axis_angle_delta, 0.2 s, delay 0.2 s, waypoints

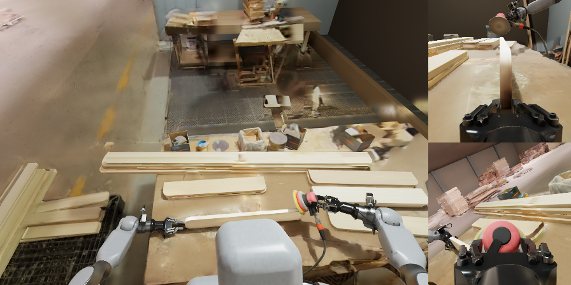R 423 -450 197, 52 83 -20, 70 -55 -46, 62. L 429 176 13, -1 -98 -21, -100 1 0, 19. Camera -99 48 1164, 70 -4 -71, -8 -100 -2

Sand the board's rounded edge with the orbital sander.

right position: 0.0 0.4 -0.7; rotation: 0.96 -0.24 0.17 0.4; gripper: 2.2
left position: 0.0 0.0 0.0; rotation: -0.91 0.38 0.17 0.2; gripper: 0.0
